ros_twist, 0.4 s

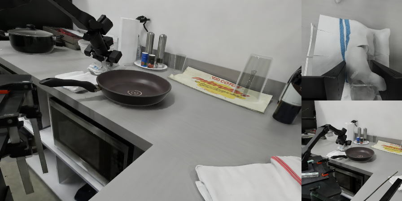R 512 377 63, 45 43 -78, 68 -73 -1, 34. Camera 316 -527 309, 42 80 -43, 90 -41 14

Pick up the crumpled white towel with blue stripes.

twist: {linear: {x: 0.000, y: -0.001, z: 0.001}, angular: {x: 0.00, y: 0.00, z: 0.00}}
gripper: {position: 0.028}
